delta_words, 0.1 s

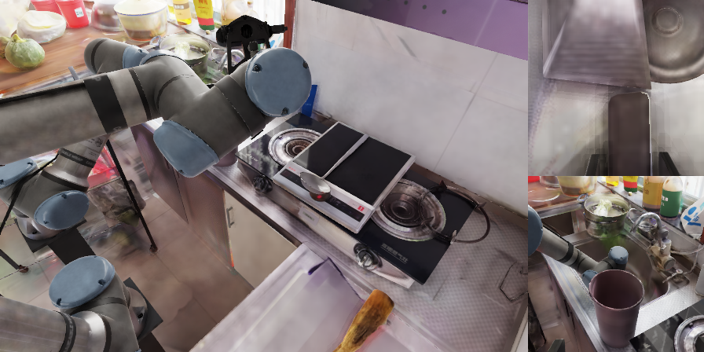R -53 333 580, -23 50 83, 96 0 27, 88. L -268 973 1200, -18 97 19, 73 0 68, 45. Camera 814, 0 71 70, 100 0 0

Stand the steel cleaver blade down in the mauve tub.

R right 0 L left 2 down 2 away 1 tipaway 0 close 40
